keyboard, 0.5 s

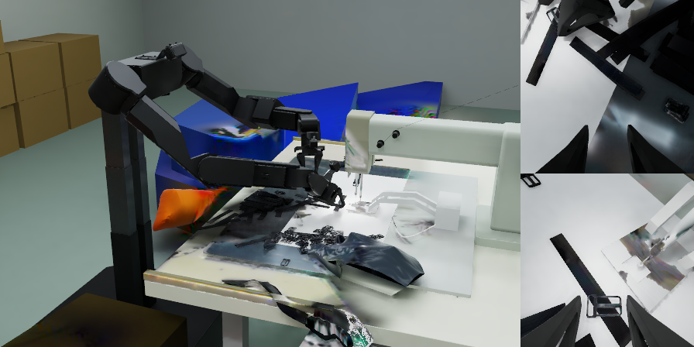R 257 770 1830, 66 66 35, 55 -11 -83, 45. L 176 715 1971, 3 91 -42, -100 0 -8, 38. Camera 787, 0 34 94, 100 0 0

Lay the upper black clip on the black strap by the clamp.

R> a57 r37 s27 i1 x1
